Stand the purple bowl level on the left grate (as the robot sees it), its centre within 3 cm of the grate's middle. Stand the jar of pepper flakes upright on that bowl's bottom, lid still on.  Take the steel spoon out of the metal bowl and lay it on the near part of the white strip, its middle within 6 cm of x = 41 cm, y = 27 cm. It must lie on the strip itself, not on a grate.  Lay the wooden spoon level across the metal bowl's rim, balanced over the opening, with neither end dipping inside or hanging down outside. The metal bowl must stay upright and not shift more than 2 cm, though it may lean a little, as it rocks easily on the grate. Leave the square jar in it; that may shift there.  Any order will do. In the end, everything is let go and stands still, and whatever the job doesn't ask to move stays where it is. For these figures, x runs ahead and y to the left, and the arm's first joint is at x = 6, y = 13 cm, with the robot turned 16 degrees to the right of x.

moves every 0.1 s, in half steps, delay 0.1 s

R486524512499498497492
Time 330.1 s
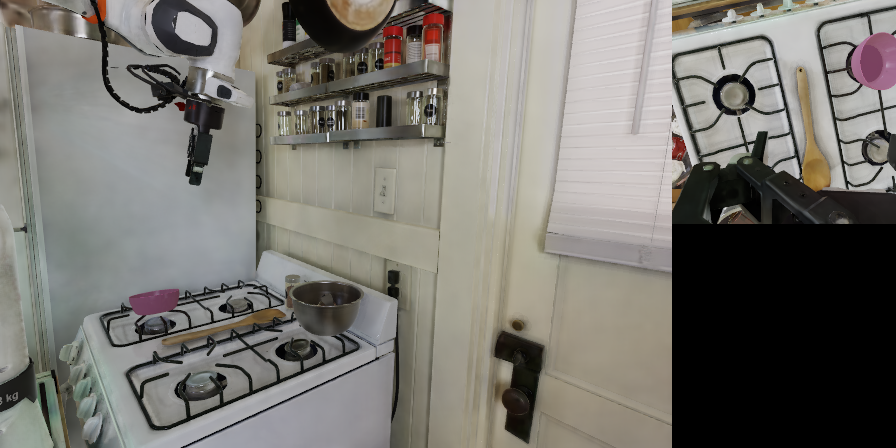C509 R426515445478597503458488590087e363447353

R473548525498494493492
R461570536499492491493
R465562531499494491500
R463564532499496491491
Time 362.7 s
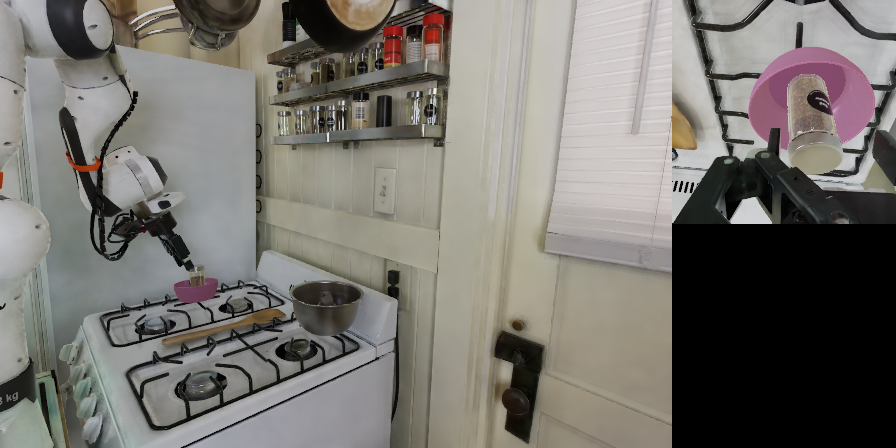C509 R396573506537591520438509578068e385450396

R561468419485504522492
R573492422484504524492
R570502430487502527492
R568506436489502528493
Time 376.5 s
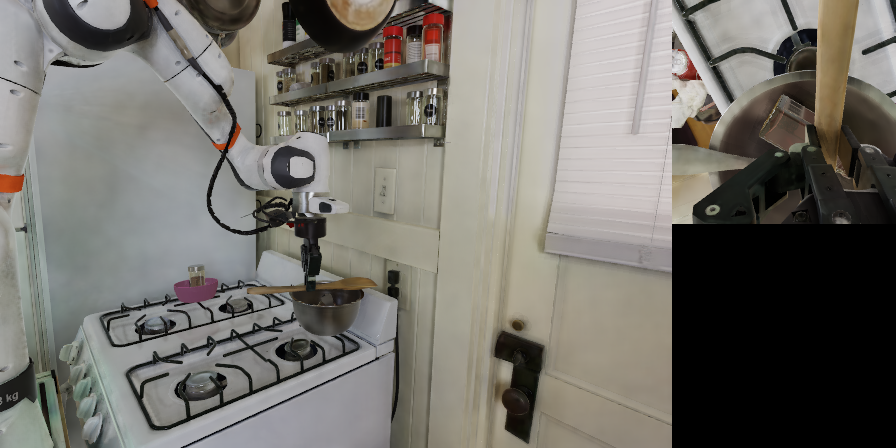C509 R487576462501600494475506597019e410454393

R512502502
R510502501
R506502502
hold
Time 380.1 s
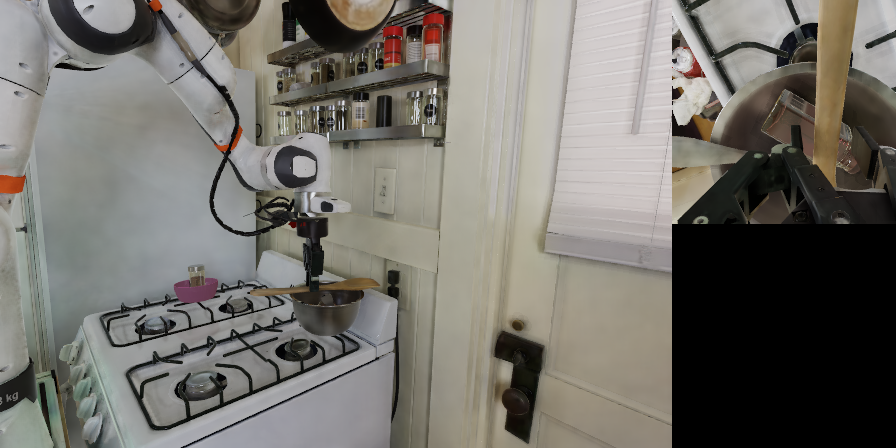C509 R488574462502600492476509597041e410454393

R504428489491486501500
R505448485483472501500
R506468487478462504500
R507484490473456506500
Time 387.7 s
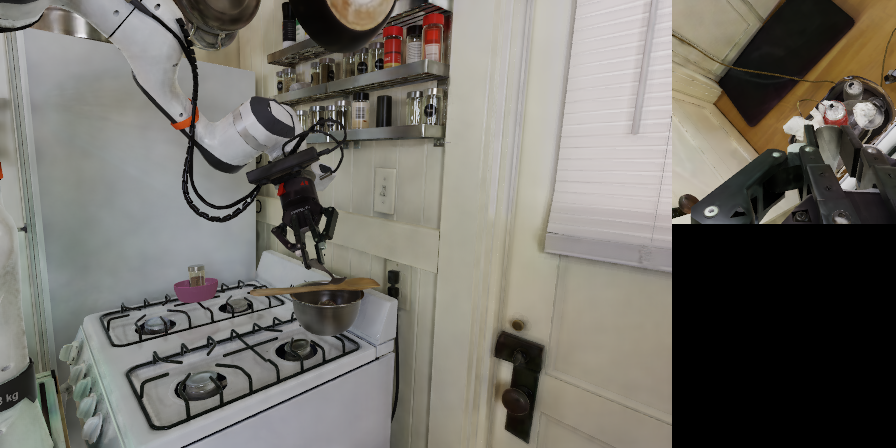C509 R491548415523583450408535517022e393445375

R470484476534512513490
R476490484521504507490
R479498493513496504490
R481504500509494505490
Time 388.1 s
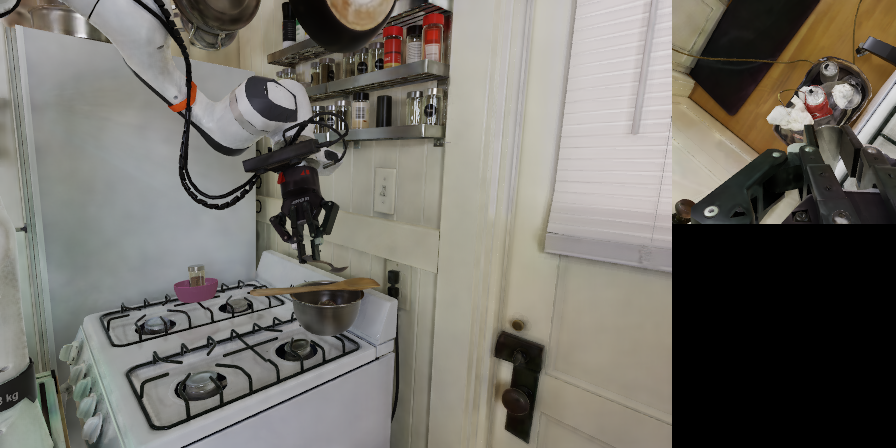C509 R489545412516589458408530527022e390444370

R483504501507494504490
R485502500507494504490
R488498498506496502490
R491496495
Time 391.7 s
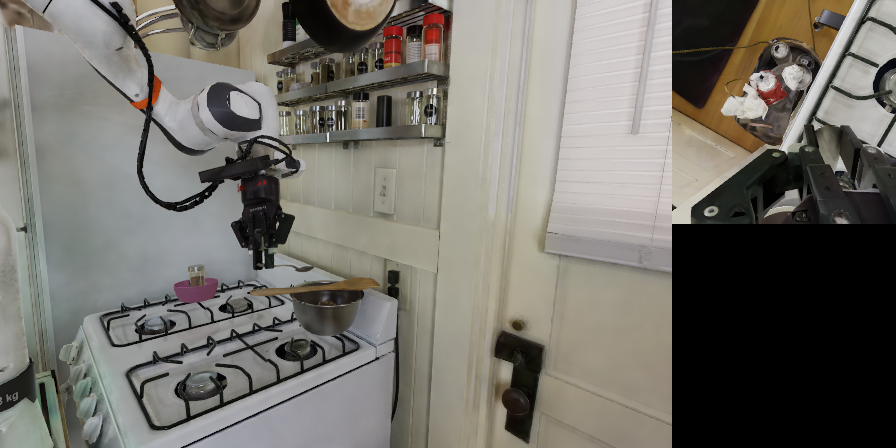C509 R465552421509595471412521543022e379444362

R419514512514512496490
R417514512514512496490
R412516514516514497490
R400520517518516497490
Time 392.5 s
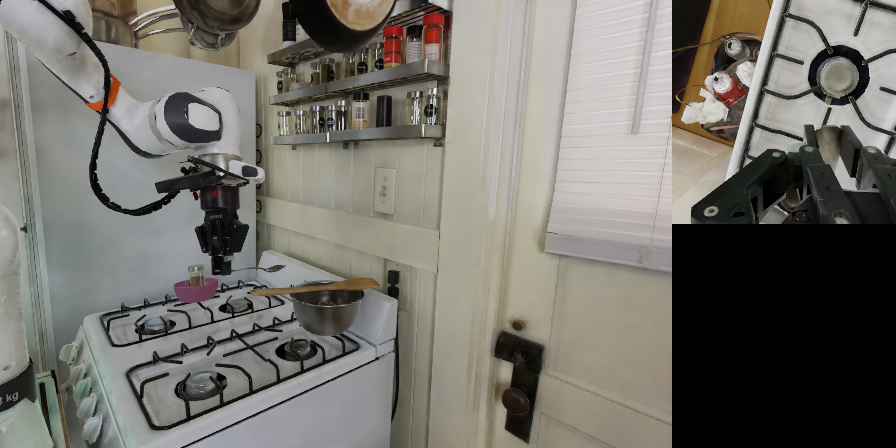C509 R443557428505598481420515558022e370445354

R421516511514512496490
R422518509514514496490
R419522512516516497490
R407528515518518497490
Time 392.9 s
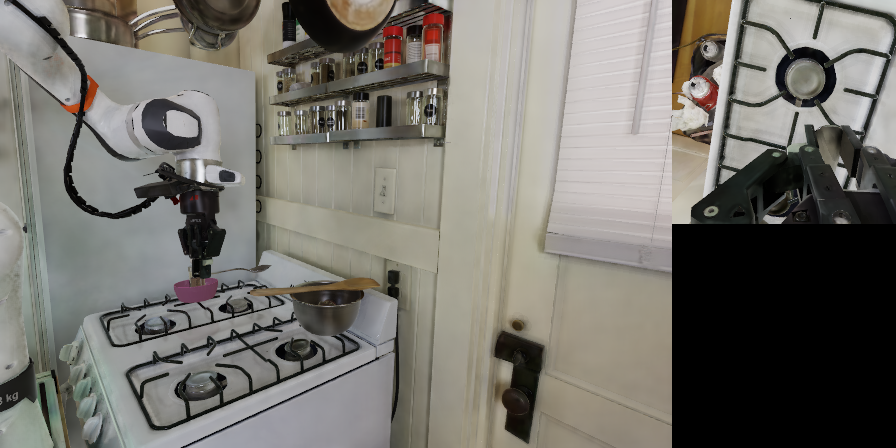C509 R432560431504599487424511564022e366447349

R426522508514512496490
R427530506514512496490
R426536508514512496490
R417546512516514497490
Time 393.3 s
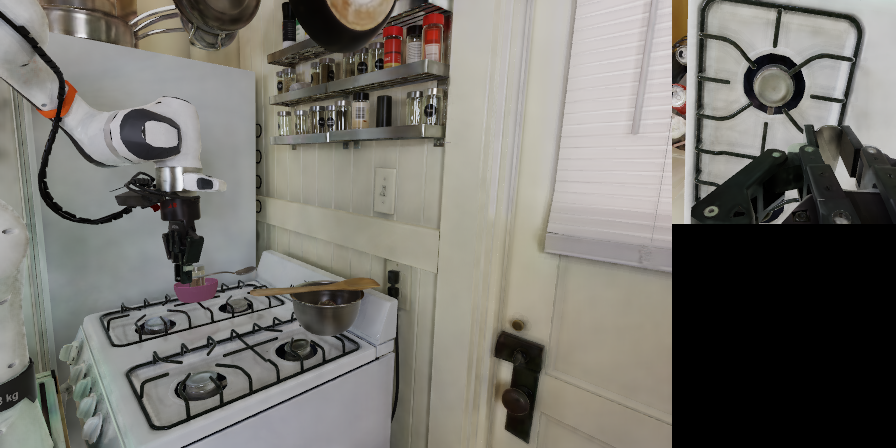C509 R422564435503600493428507570022e364448346

R433536506511510497490
R436542505509508497490
R437548507509508499490
R430560509509508499490
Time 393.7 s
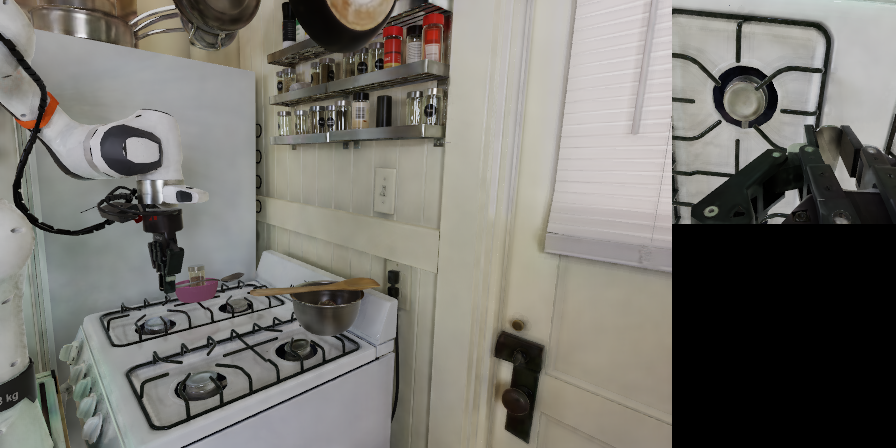C509 R412571437503600497432504573022e364448345

R444550505505504497490
R446558506503504499490
R445566508504504499490
R439578512504506499490
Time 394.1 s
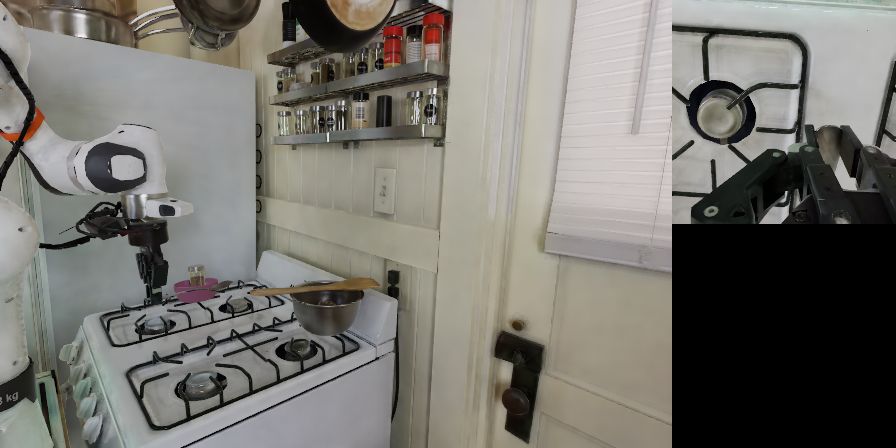C509 R405578440504600500434503575022e365447348

R450564505
R448568505502504501490
R447570508
R445574508504504501490
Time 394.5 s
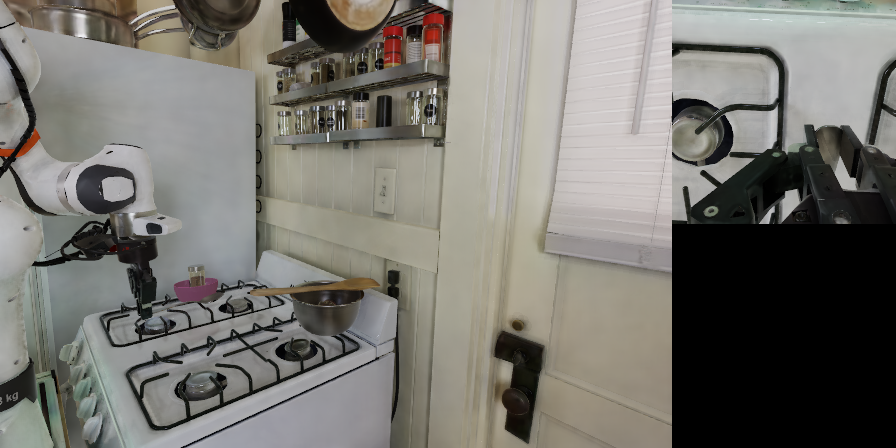C509 R399586441505600502435502576022e368446355

R451566503
R460562500
R471554497
R478550497499504502490
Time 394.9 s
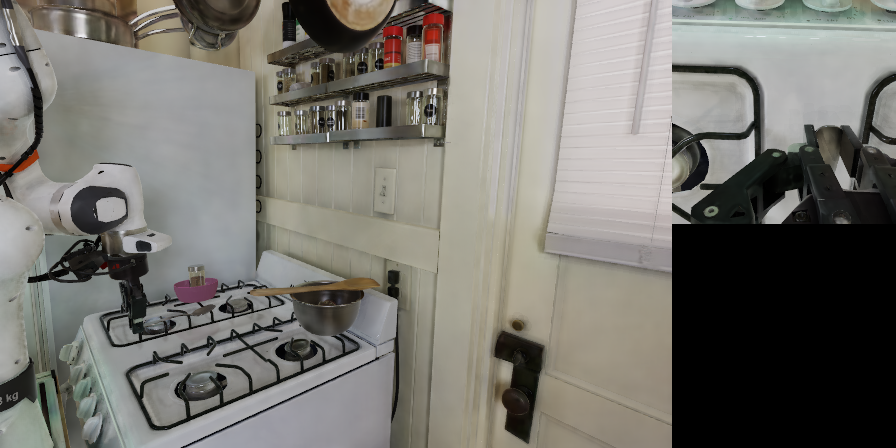C509 R393596443504600503436500577022e373444367

R485540495
R492534493
R495528494
R499526496
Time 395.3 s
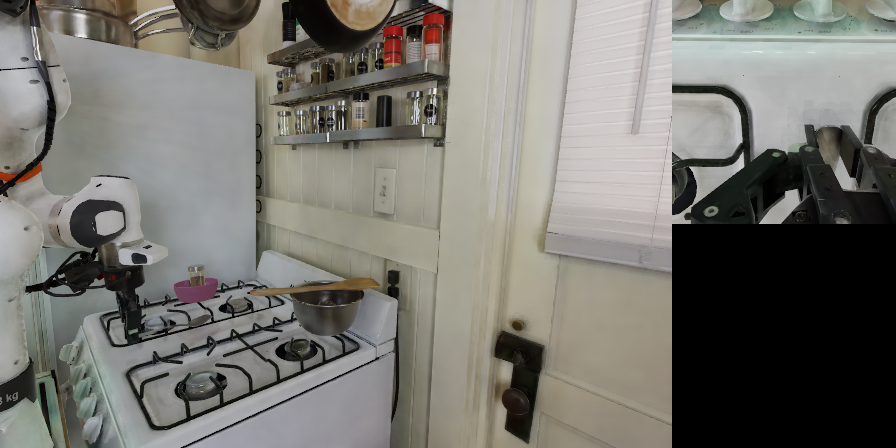C509 R391601443503600503437499578022e376444375

R499524496
R499524496
R497524495
R497518495
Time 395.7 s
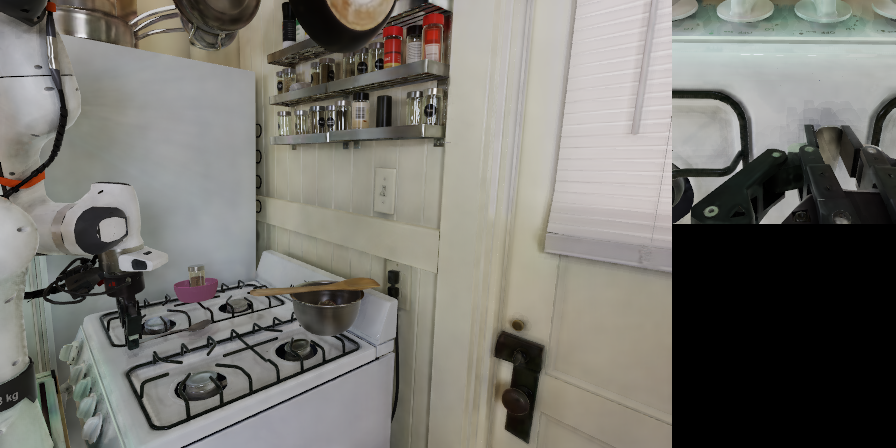C509 R391604443503600503437500578022e378445379

R497512495
R497506497
R497502497
hold
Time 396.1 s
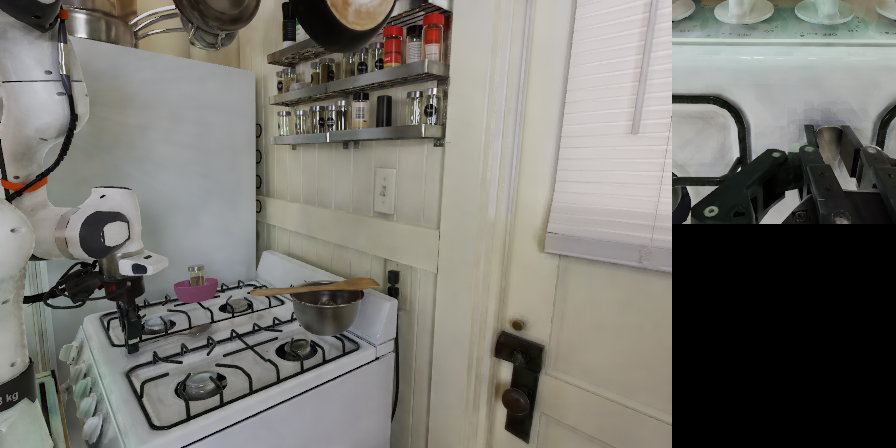C509 R390606443503600503437500578022e380445382

hold
hold
R503500497
R503500497
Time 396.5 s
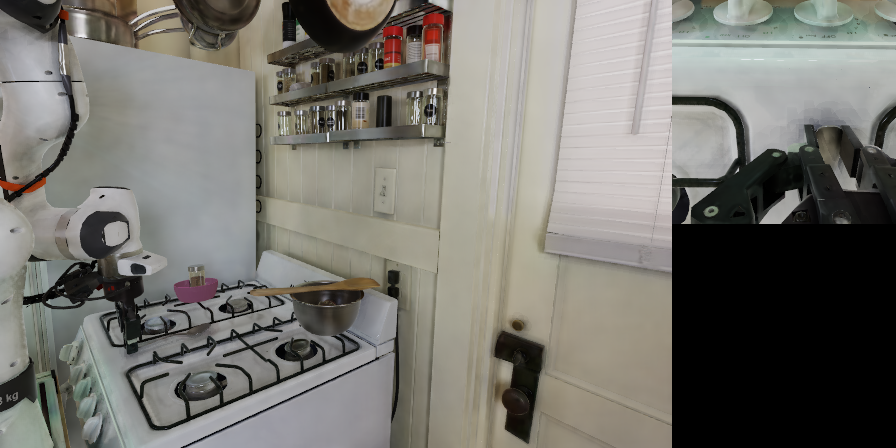C509 R390606443503600503437500578022e380445382

R501500496
hold
hold
hold
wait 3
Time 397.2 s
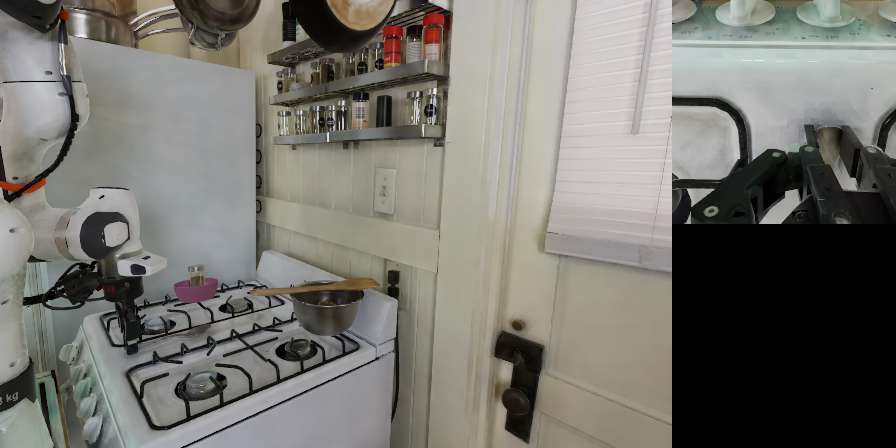C509 R390606442503600503437500578022e380445382

R500498500501500498514
R500498500501500498514
R502498501501500498514
R504498499500500500507
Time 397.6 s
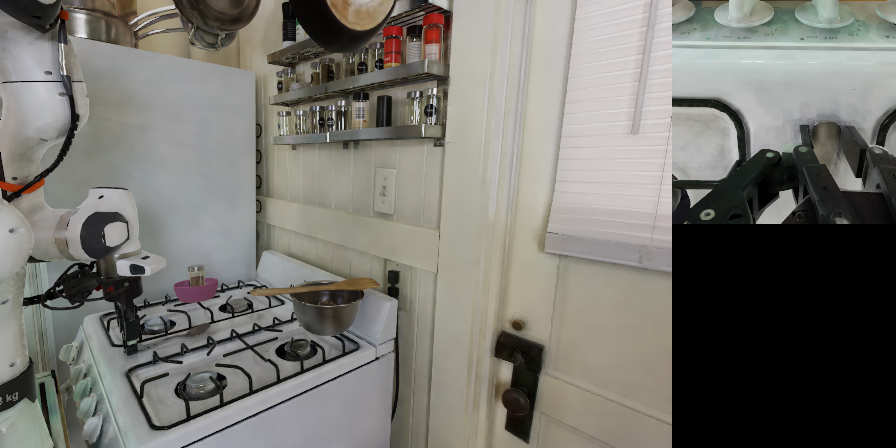C509 R390606442504600503437500578036e380445382

R504498499
R503498499
R503498499
R503498499
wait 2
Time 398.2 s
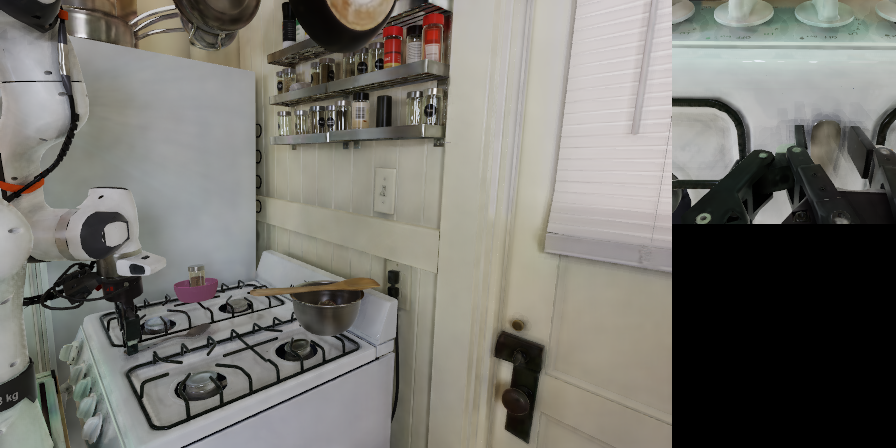C509 R390606442504600503438500578036e380445381

hold
R503462503
R505422506
R514390515499496497508
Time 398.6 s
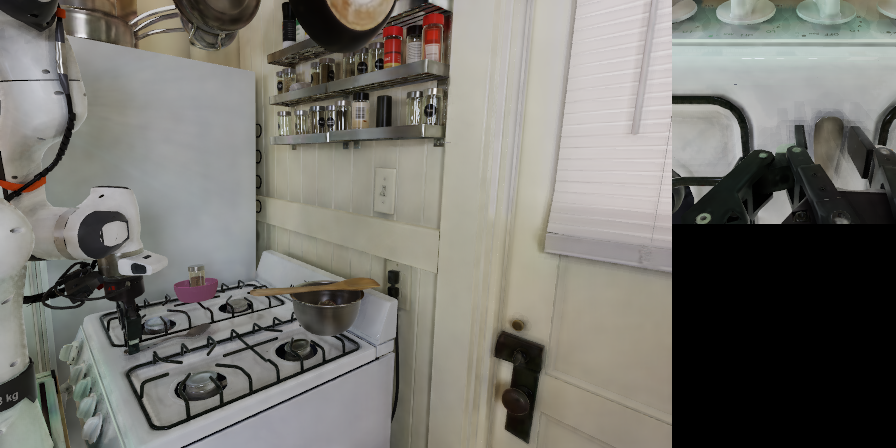C509 R391604442503600502438500579036e377445376

R523368526501496496508
R536364532501498496517
R544370535501498498511
R547376538500498500520
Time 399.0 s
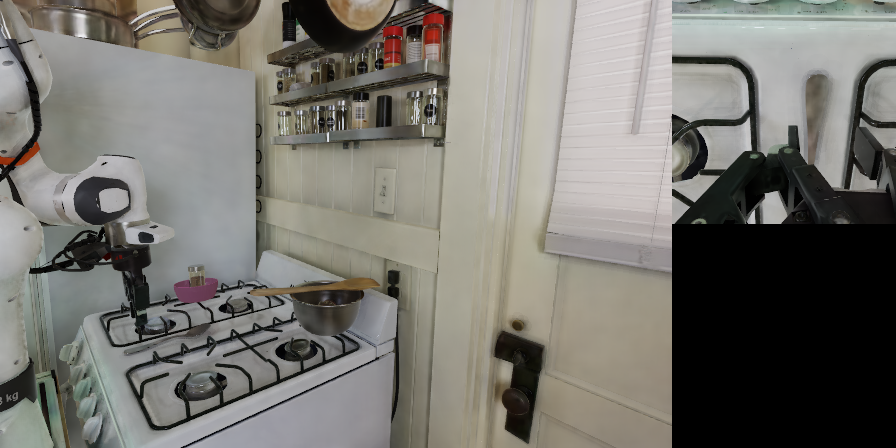C509 R396585447504600504437500578054e369445359

R551382539497498501511
R542418526496500501510
R533454515
R522484503494500498500
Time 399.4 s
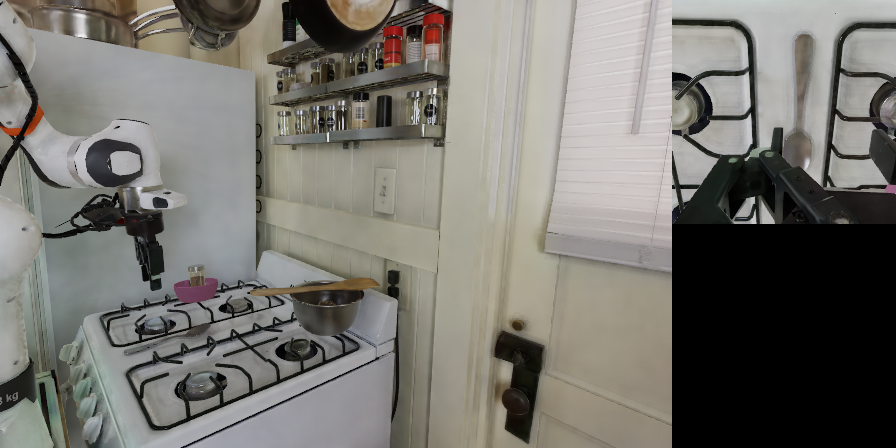C509 R400571452503600506437497578066e366447350

R516498497492498498500
R514502496492498498500
R514500496492500498500
R513500500
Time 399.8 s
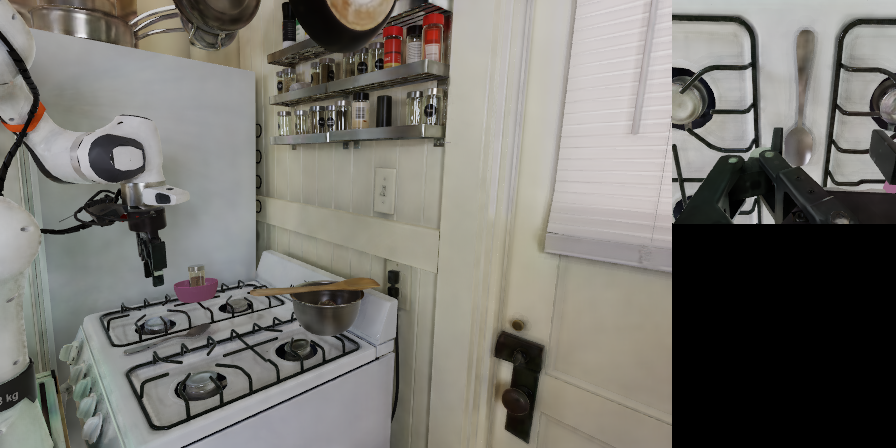C509 R401570451504600505437499577066e365447350

R508500502
R503504505
R499504504
R497504503
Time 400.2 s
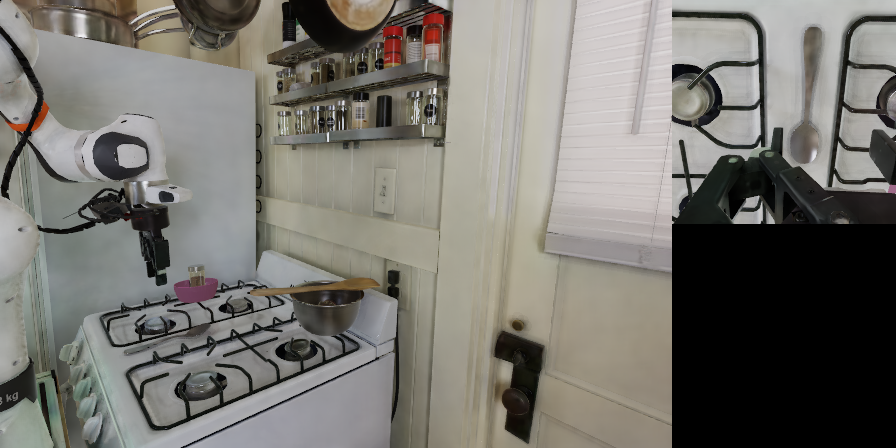C509 R402570452504600503437500577066e366447351

R497502501
hold
hold
hold
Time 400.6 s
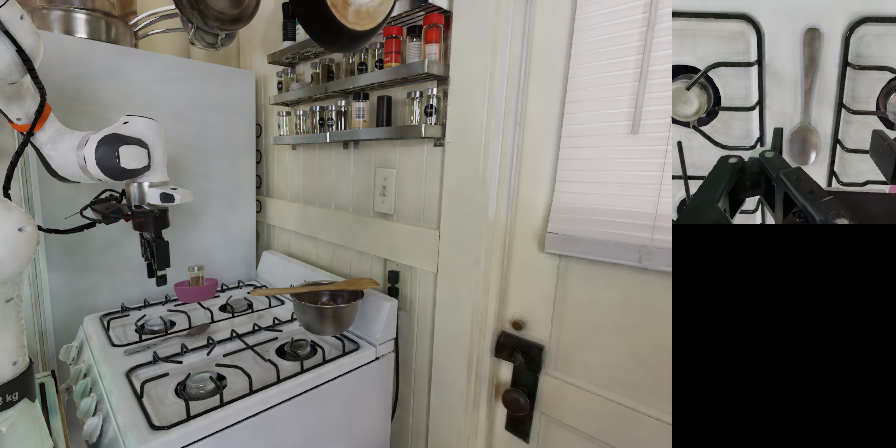C509 R402571452504600502436500577066e366446352

hold
hold
hold
hold
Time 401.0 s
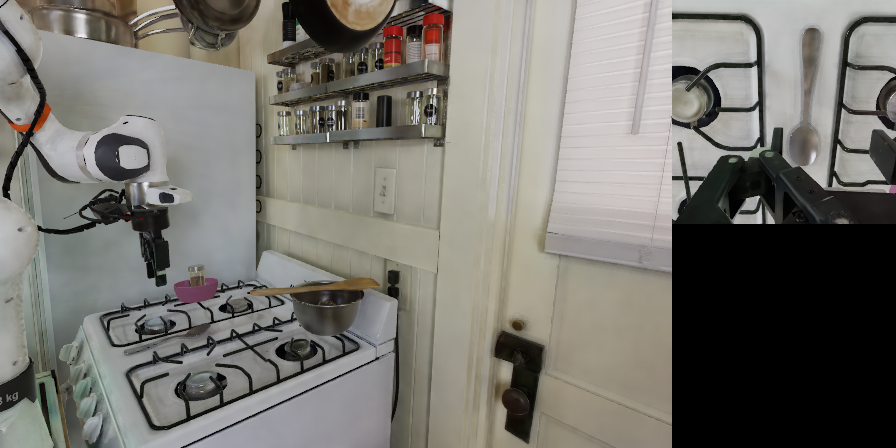C509 R402571452504600502437500578066e366446352

hold
hold
hold
hold
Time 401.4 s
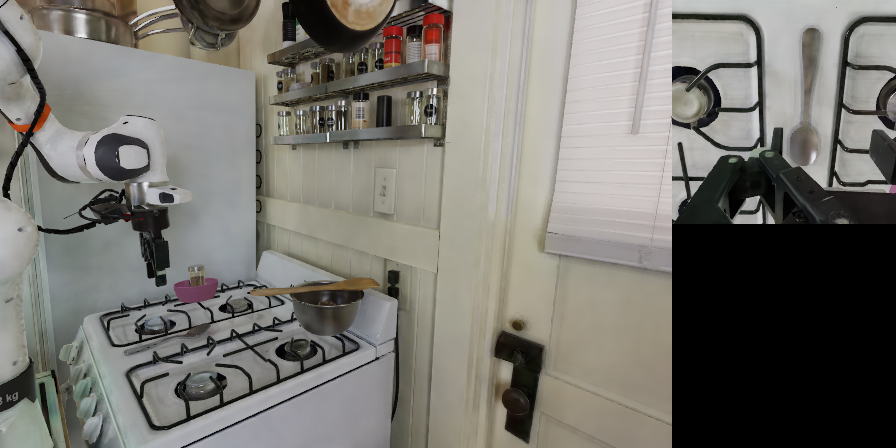C509 R402571452504600502437500578066e366446352

hold
hold
hold
hold
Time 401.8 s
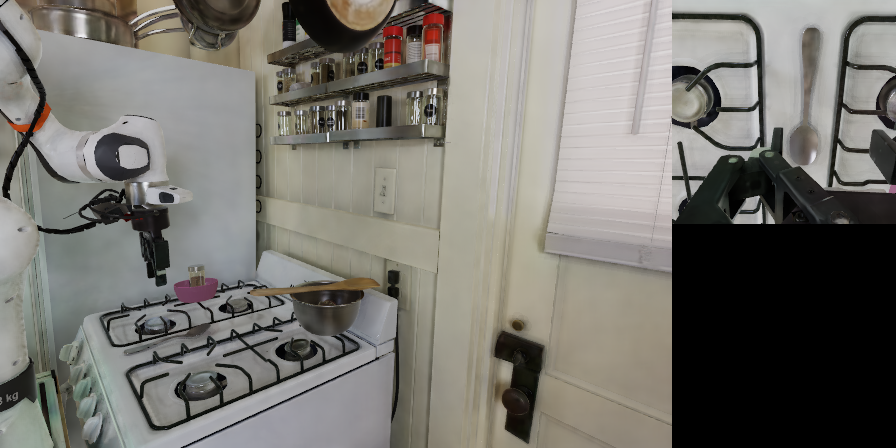C509 R402570452504600503437500578066e366446352

hold
hold
hold
hold
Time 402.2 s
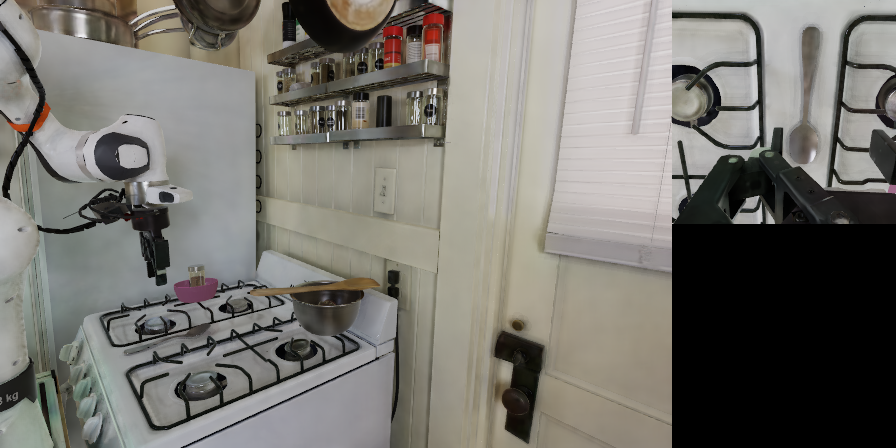C509 R402570452504600503437500578066e366446352

done
